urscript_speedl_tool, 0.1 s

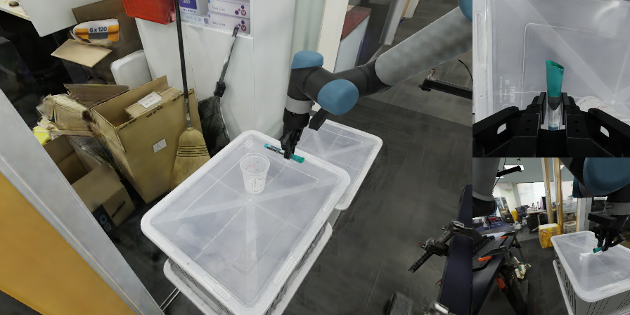R 140 596 629, -8 99 -10, -54 -13 -83, 18. Camera 713, -3 70 72, 100 5 0

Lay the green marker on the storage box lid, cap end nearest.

speedl(in_tool([0.001, -0.001, 0.139, 0.00, 0.00, 0.03]), a=5)
rq_move(255)
